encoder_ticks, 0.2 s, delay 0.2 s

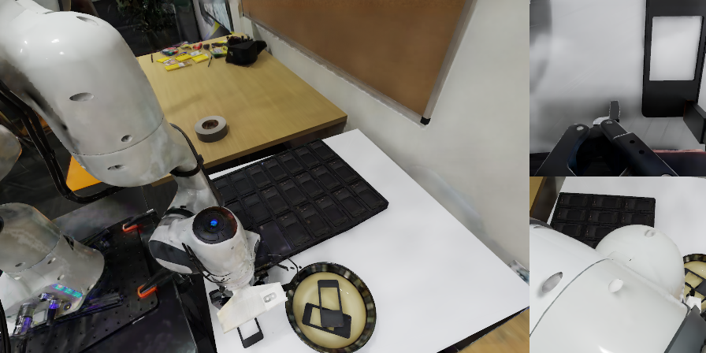R joints -34 36 1 -146 12 182 -130, 327 -235 13, 0 0 -100, -99 12 0, 63. Camera 304 -496 696, 31 63 -71, 85 -52 -10
1657,2456,2061,383,2187,4119,572,63

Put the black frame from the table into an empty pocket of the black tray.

1629,2436,2055,375,2180,4106,548,64
